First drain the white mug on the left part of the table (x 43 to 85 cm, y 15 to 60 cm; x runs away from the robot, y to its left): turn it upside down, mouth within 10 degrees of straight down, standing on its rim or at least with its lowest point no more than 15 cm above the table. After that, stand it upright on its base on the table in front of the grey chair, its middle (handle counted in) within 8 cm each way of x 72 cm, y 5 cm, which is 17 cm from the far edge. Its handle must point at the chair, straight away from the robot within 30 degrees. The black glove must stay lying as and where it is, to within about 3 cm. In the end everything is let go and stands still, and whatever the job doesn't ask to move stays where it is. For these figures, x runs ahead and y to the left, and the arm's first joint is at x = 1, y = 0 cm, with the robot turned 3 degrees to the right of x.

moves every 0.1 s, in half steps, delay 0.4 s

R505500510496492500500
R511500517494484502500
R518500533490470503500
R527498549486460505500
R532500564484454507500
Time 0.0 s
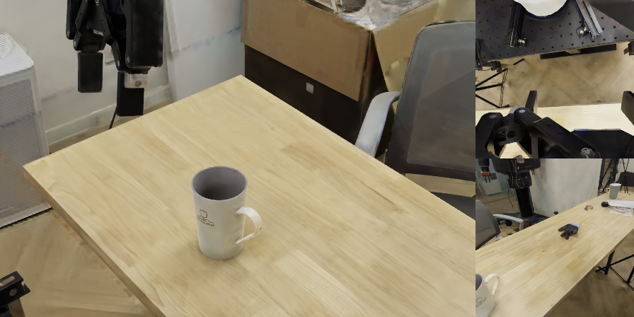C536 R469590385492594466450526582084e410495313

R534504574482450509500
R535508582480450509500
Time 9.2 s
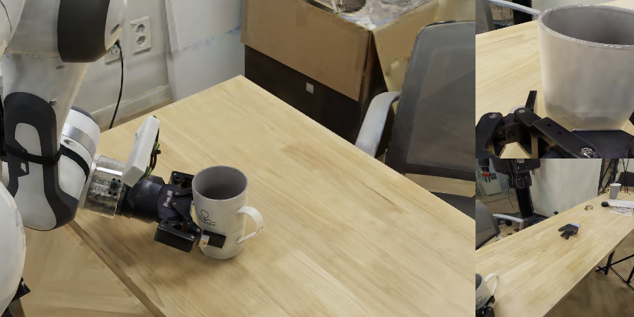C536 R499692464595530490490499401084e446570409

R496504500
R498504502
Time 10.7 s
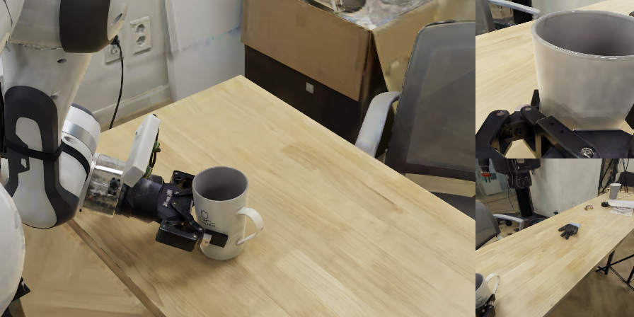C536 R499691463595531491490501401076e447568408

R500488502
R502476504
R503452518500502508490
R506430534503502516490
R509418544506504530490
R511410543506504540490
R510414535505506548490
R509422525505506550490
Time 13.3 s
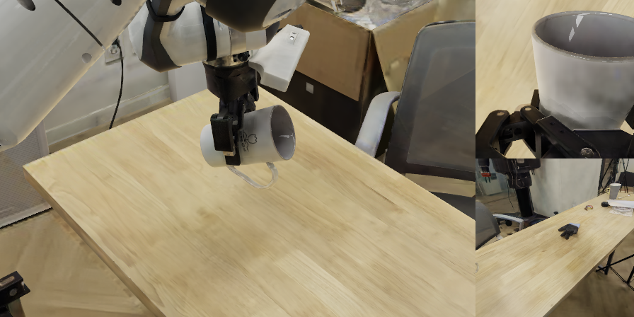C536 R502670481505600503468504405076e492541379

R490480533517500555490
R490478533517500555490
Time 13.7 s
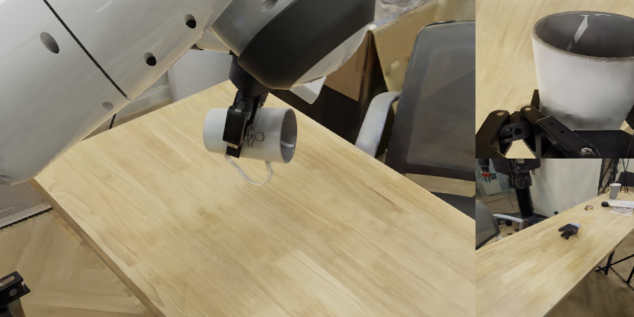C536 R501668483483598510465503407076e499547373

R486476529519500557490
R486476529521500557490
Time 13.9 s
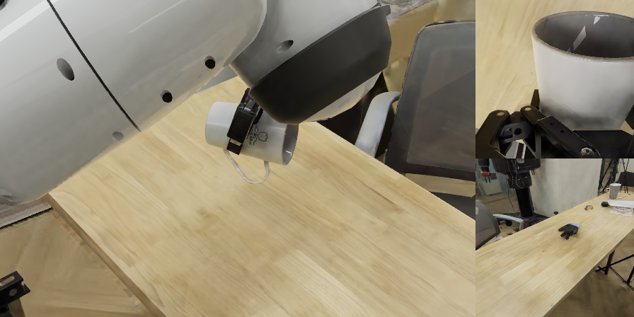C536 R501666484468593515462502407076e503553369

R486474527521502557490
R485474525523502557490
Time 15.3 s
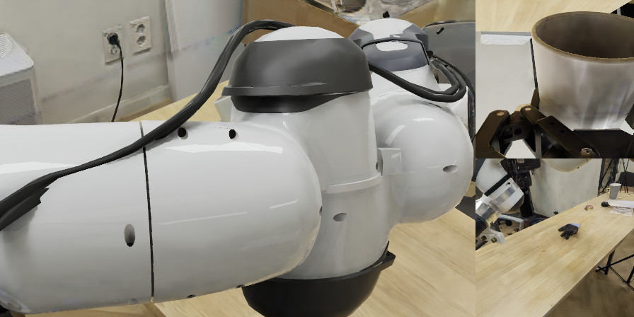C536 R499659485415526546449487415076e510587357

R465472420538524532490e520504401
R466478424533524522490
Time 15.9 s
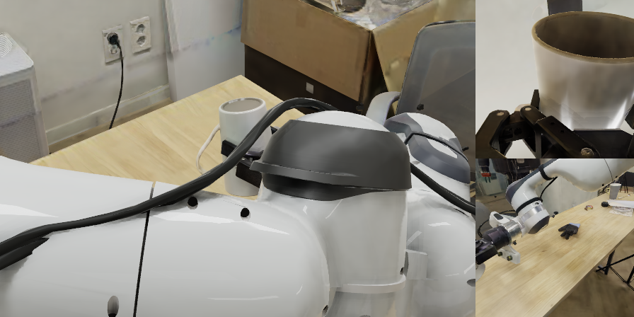C536 R498658473422492562439487422076e513593341

R470482472516504499490
R476478469516502499490e510456507
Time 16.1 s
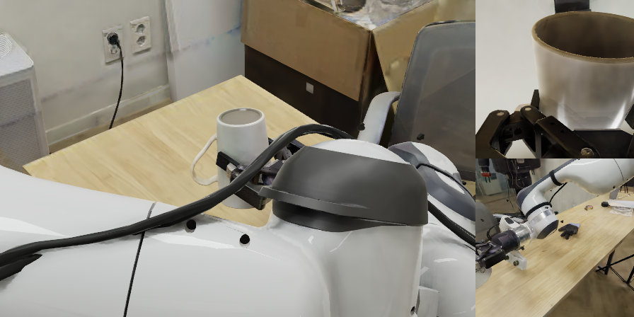C536 R497658468426485565436489424076e514594335

R480478469514502499490e513452511
R482480467514500497490
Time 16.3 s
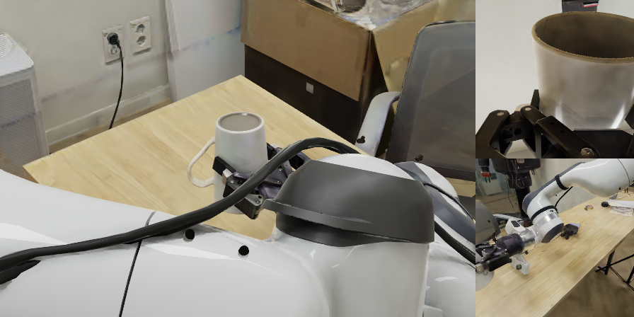C536 R496658466429480568432491427076e514595332

R480482469514498497490
R478480473514498497490
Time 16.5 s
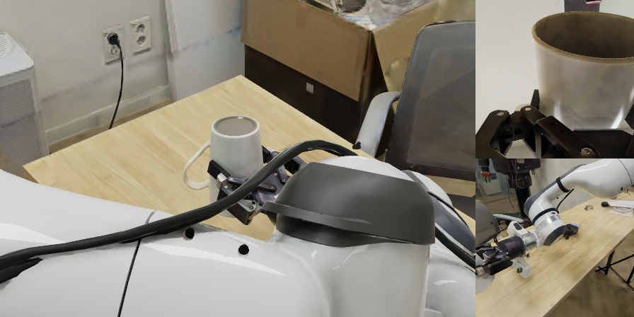C536 R494658465431477569430493428076e514594331

R481480481512498497490e509460518
R483480485510498499490e507462520
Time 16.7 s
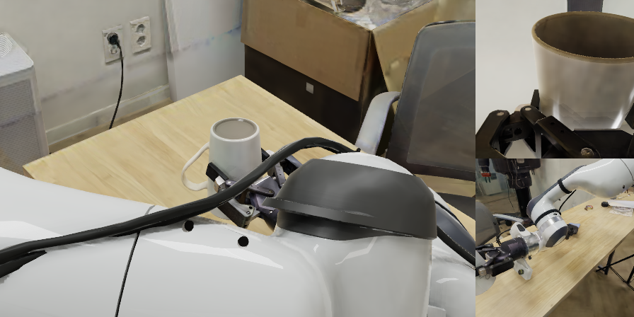C536 R494658463433475570429494430076e514593331

R485480487508498498490
R485480491506496498490
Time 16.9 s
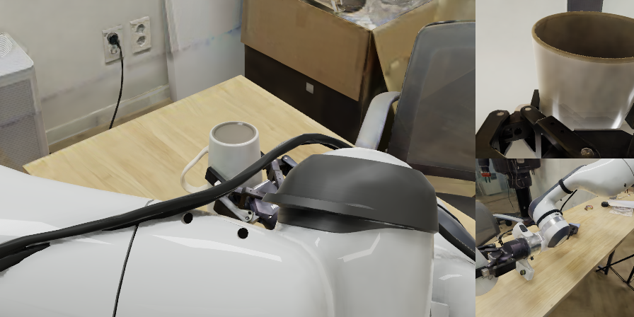C536 R494658461432475569429496429076e514592331

R486478493506496498490
R484480493506496498490
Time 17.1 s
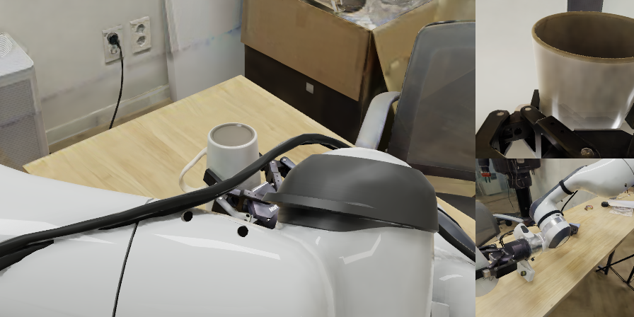C536 R494658461433474570429496430076e514592331

R486486495504496496490
R490490497
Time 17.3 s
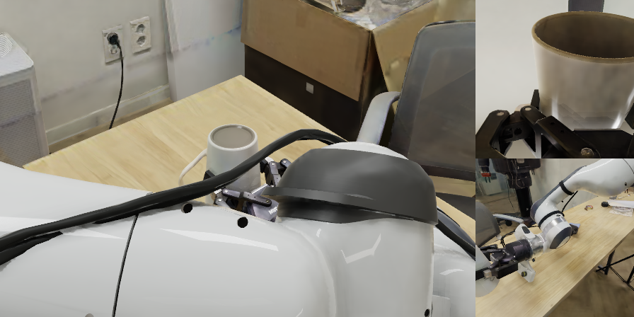C536 R494658460434473570428496430076e515591331

R496494496
hold
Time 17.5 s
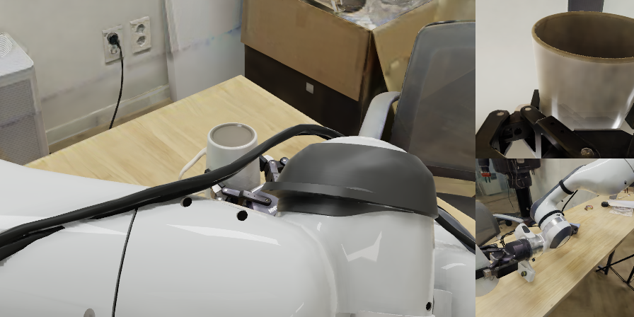C536 R493657460433472569429497430076e515590332

hold
hold
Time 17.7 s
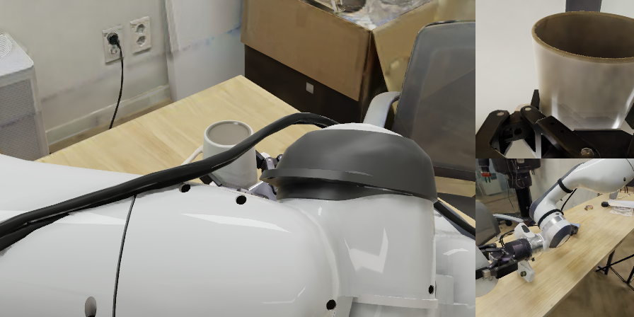C536 R492656460432473568429499429076e515588333

hold
hold
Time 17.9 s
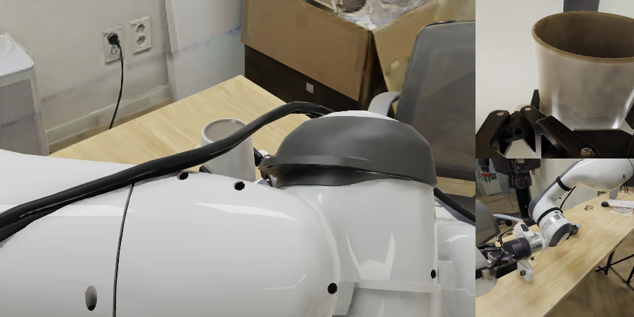C536 R492655460431473568430499429076e516587334

hold
hold
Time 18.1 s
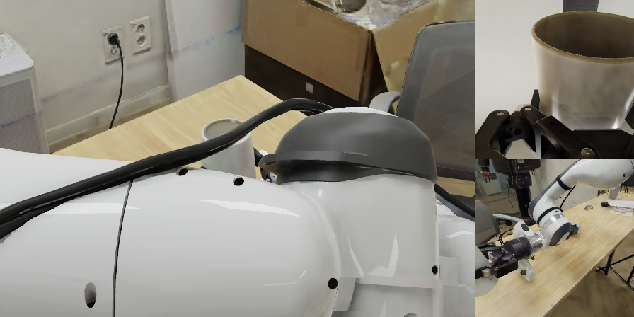C536 R492655459431474568430499429076e516586334

R502500502478492527490
R502500502453482551490
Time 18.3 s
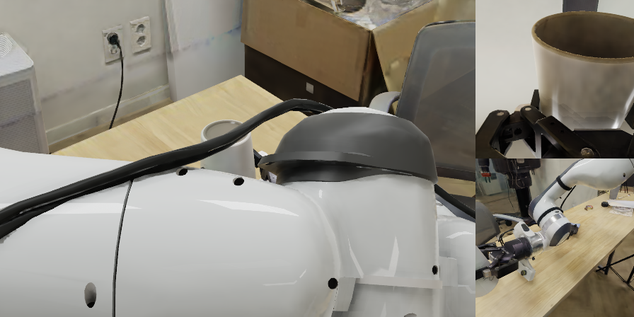C536 R492656459431474568430499429076e516586334

R500502502424470578490e501466546
R498504502407460592490e499454560
R498504504395452598490
R498500506392446600490
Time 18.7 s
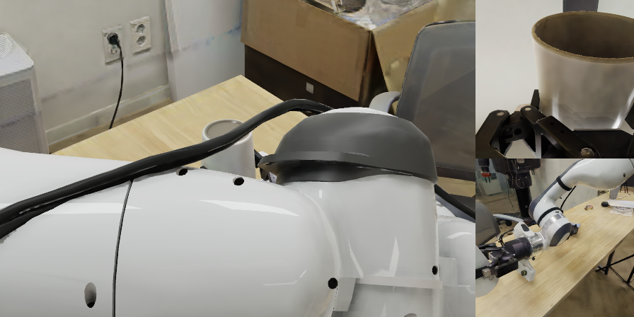C536 R492655459433472568432487428076e516586334

R500498506390446603490
R502500504390446605490
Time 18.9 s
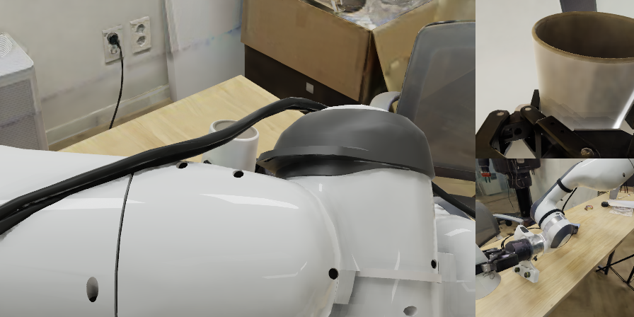C536 R492655458435469569445456429076e516585336

R500502502388448607490
R500504502388448609490e489464555
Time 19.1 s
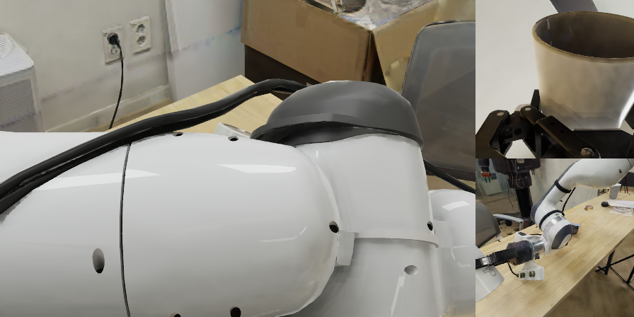C536 R491655459435469569462434435076e516583339

R500504500388450609490e487468553
R498504502388448609490
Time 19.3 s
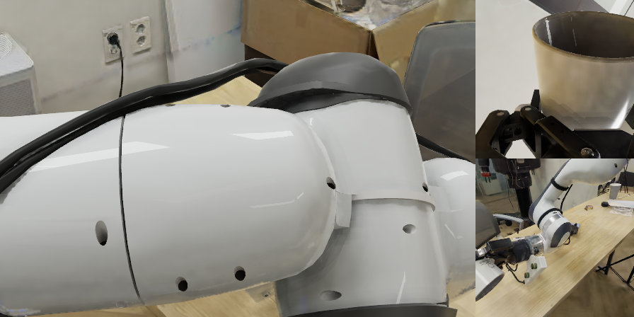C536 R492655459434470569498409459076e515579343

R496502502388448609490
R498500502388448609490
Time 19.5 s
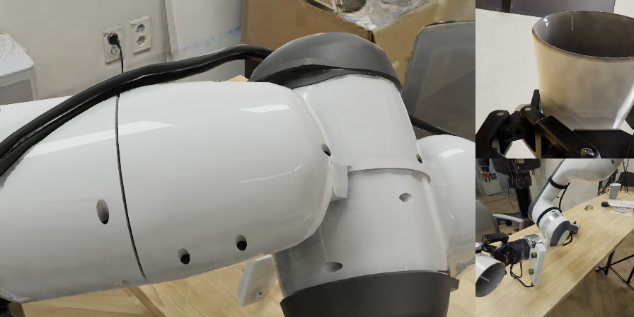C536 R492654459434470569521405478076e515577346

R498502502390448605490
R498502502394450602490
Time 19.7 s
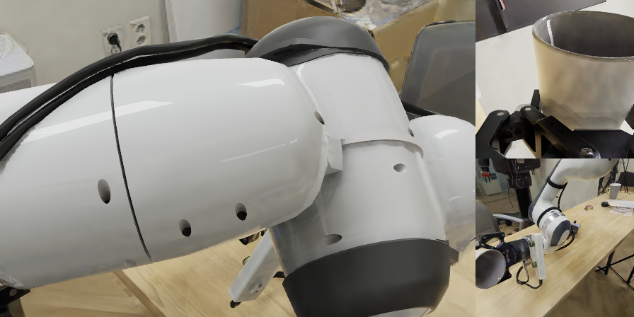C536 R492655459435470569554417515076e514575349

R526508502420478569490
R554514503446504535490
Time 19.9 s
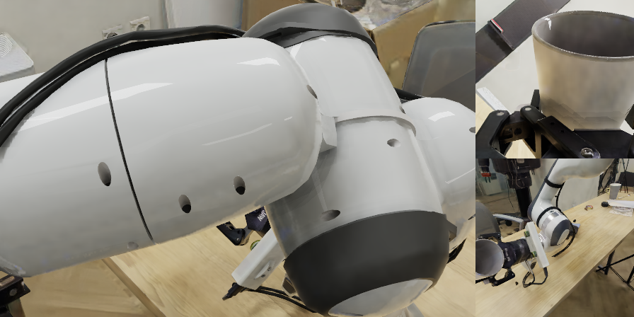C536 R492654459435470570570442541076e514574352

R576520500461522510490
R586526495464530498490
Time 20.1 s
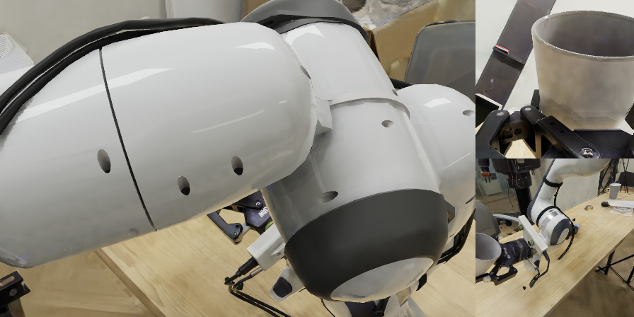C536 R493654459434471569575475561076e513573354

R566520492470524498490
R564520492472524496490
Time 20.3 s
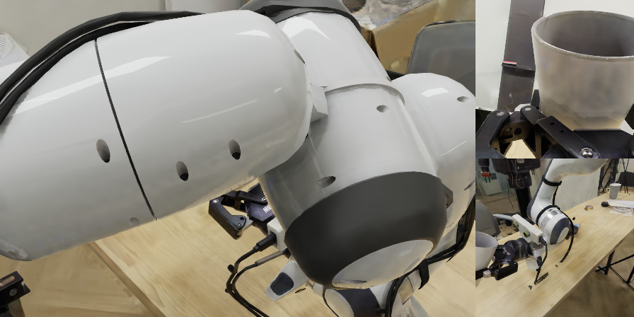C536 R495655460436472571576490564076e513572354

R566524494472528496490
R554524497476524495490
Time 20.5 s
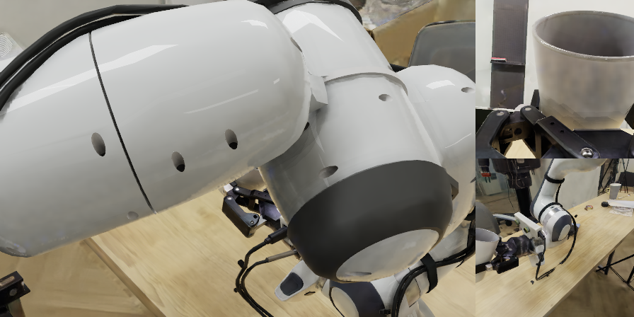C536 R503657461444478580582496557076e513569353

R558528495476526495490
R566532494474528494490
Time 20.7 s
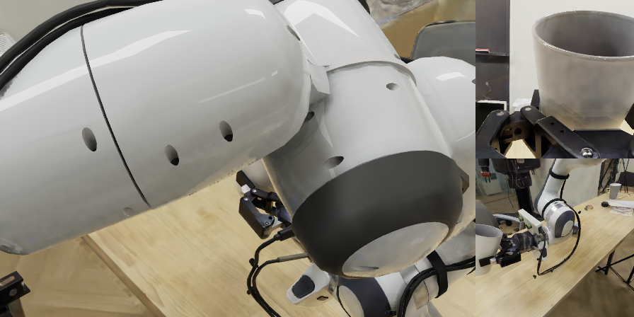C536 R508657460448482583585498552076e514566351

R556530495478526495490
R560532493476528495490
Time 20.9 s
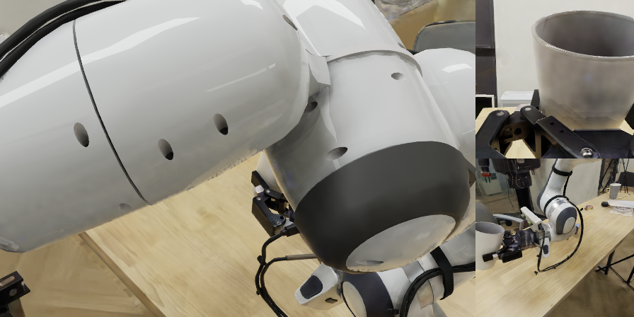C536 R514659460455487588589499546076e514564350

R566534494474530496490
R552530495478524497490
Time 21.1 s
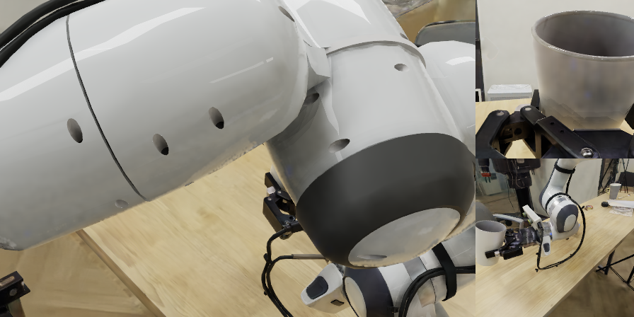C536 R521661460463493593593500537076e514562349

R556532495476526499490
R562538496474532500490
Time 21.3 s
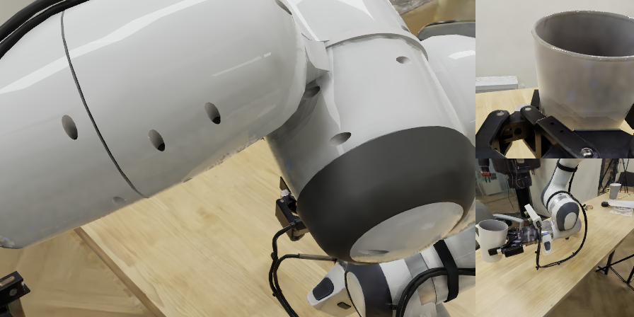C536 R527664460471498596596500529076e514560349

R548532497478526501490
R548538499476528501490
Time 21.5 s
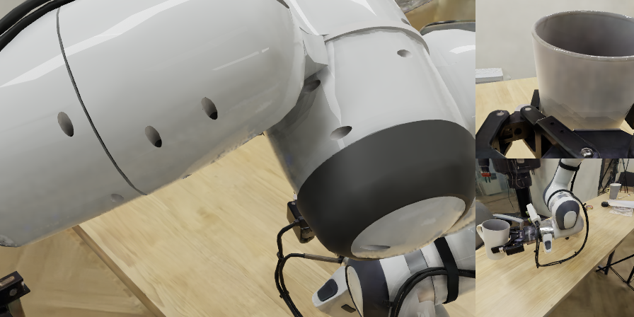C536 R532666460479503598598499521076e514559348

R552544499474532503490
R560556501472536504490
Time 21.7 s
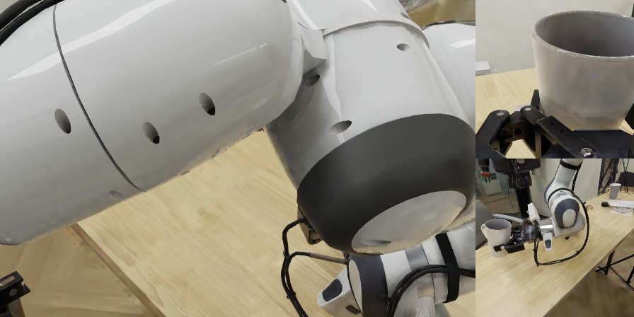C536 R538669459487508599599500513076e514559348

R556560501472534506490
R546558505476528505490
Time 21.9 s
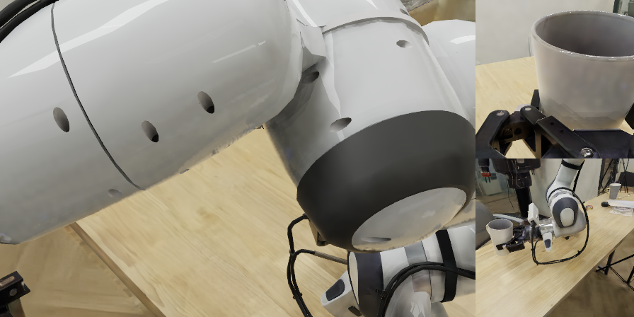C536 R542672459495513599600500505076e514558349

R533558510482518505490
R521558513488510505490
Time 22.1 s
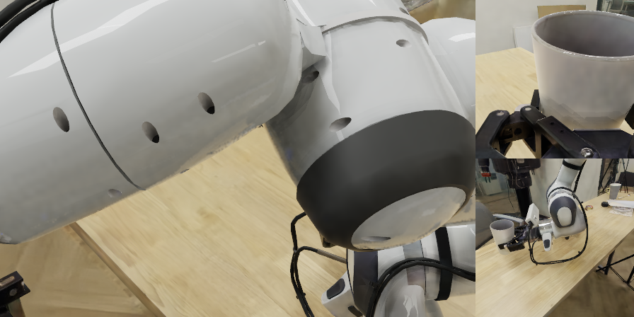C536 R546674459503517598600500497076e513558349

R515558513492506504490
R513558509494504504490
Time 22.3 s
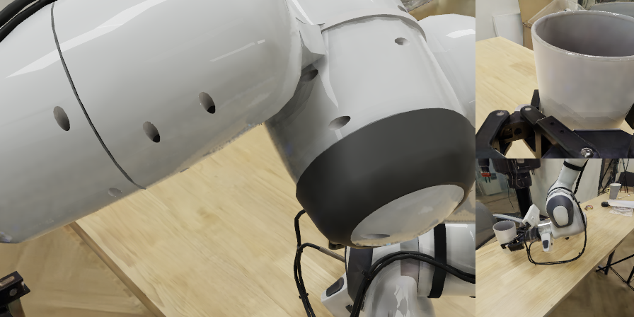C536 R552678457514525596599500486076e513558350

R512554507494504502490
R510548507494502502490
